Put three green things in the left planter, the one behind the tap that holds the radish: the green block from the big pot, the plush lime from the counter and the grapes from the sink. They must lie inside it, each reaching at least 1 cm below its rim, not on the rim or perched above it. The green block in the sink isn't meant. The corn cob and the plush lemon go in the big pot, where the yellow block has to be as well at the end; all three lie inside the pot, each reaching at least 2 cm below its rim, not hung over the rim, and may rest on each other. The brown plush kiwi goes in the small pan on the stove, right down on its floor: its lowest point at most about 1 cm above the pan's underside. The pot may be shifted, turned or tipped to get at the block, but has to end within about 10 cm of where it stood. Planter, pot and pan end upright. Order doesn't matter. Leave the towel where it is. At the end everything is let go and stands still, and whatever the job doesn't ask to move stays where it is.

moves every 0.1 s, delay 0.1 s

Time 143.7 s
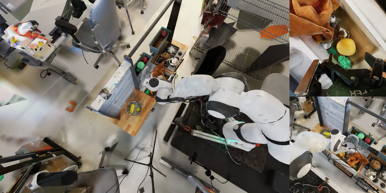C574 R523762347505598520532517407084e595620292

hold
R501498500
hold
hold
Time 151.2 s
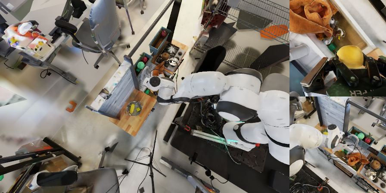C574 R524747343505598520532517407057e597605288

R497502501
R497502501
R494493488499497501490
R492485475499495501490
R487479463497493501490
R485475454496492501490
R485472451495491500490
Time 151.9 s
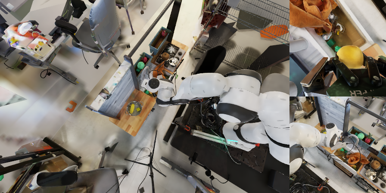C574 R518745337501598520536518409057e596604286

R493476462496492499490
R493479465496492499490
R491481465496491498490
R486481462495489498490
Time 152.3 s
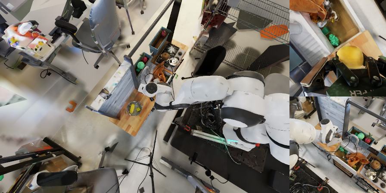C574 R511740327498598518542517411057e596601283

R491483468496491497490
R486484469496491497490
R480485470496490498490
R473486468495489498490
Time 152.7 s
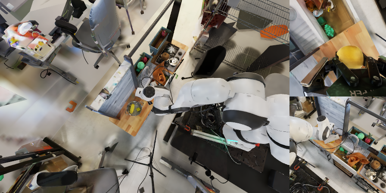C574 R506737318496599515547515413057e595600281

R479489475496491498490
R475494476496491498490
R471500476495491498490
R464504473495490498490
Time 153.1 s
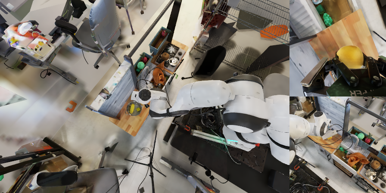C574 R498734310494599513554514417057e594601279

R471505478495492498490
R469513479495492499490
R470519482495492499490
R470523483495492499490
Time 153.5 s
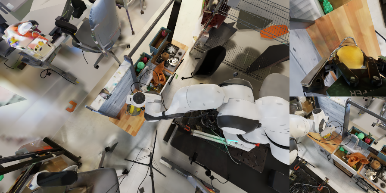C574 R489736304493599511560513421057e591608278

R475521485495493499490
R482521488495495499490
R489519492495496498490
R493517494496497498490
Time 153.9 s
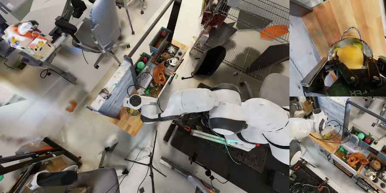C574 R484742302493599510563512423057e589617277

R495514495496497498490
R496511494496498499490
R497506493496498499490
R497505493496498499490
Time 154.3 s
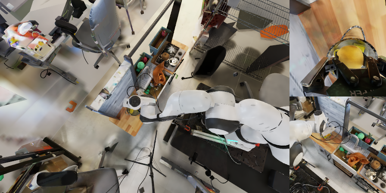C574 R483748302493599510563512424057e588622277

R497505493496498499490
R497506494496498499490
R498507494496498499490
R498505494496498499514
